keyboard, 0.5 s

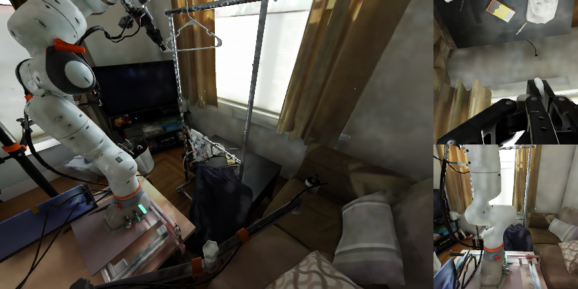R -280 53 950, 39 87 30, -60 0 80, 7. Camera 1068, 0 57 82, 100 0 0

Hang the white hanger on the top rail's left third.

> a38 w46 q2 x7
